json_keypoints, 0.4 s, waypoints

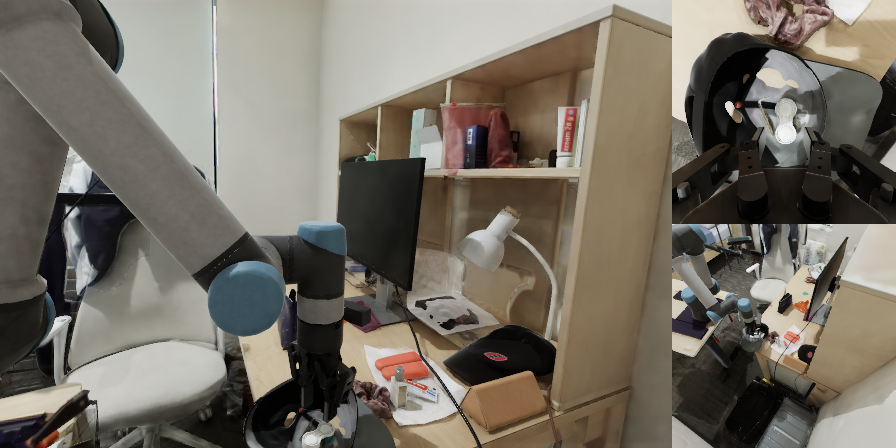R 482 -55 79, 0 0 -100, 28 -96 0, 42. Camera 223 -483 451, 55 83 -14, 84 -55 3
{"arm": {"points": [482.0, -55.5, 199.4, 473.3, -25.5, 79.4, 490.6, -85.1, 79.3]}}

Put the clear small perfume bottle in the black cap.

{"arm": {"points": [482.7, -55.7, 203.8, 474.6, -26.1, 83.8, 491.9, -85.6, 83.9]}}
